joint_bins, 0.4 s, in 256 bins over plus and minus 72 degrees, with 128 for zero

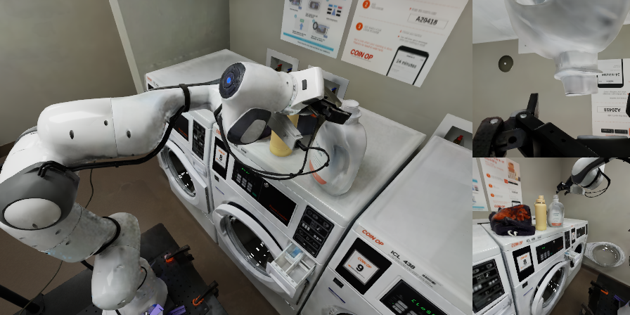R joints -27 -20 10 -121 11 167 -10, 619 -187 306, 87 -26 -43, 29 96 0, 83. Camera 40 -434 663, 48 54 -69, 75 -66 0

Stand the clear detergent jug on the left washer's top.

127 138 130 132 125 134 131 251
